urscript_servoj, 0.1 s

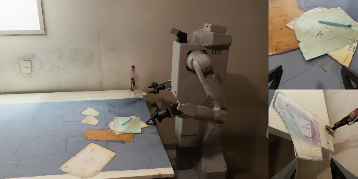R joints 59 -8 -24 130 20 -14 -4, 251 -472 53, 84 -41 -35, -5 -70 71, 49. L joints -27 0 27 -134 -19 38 64, 382 295 112, 73 -41 -54, -49 -87 0, 90. Torso joints -336. Base. Head 0 60. Camera 650 1762 884, -10 -93 -34, -99 11 0
servoj([1.0233, -0.1438, -0.4124, 2.2769, 0.3478, -0.2503, -0.0727]) # right
rq_move(116) # right
servoj([-0.4658, 0.0084, 0.4684, -2.3307, -0.3291, 0.6563, 1.1237]) # left
rq_move(1) # left
set_torso([-0.336])
set_base([0.000, 0.000, 0.0000])
set_head([-0.0009, 1.0471])

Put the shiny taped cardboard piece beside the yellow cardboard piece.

servoj([1.0233, -0.1454, -0.4124, 2.2761, 0.3525, -0.2443, -0.0852]) # right
rq_move(112) # right
rq_move(0) # left
